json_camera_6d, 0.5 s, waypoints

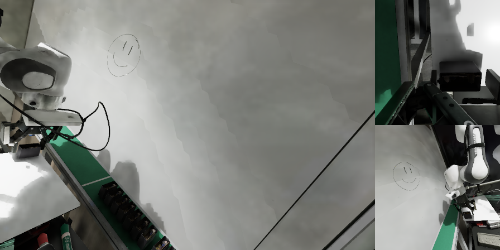R -538 80 510, -46 86 21, -42 0 -91, 65. Camera 511, 45 -86 -23
{"arm": {"position": [-0.538, 0.080, 0.510], "rotation": [0.784, 0.506, -0.359, -0.415, -0.001, -0.910], "gripper": 0.065}}

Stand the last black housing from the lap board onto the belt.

{"arm": {"position": [-0.539, 0.084, 0.514], "rotation": [0.784, 0.508, -0.357, -0.411, -0.008, -0.912], "gripper": 0.066}}
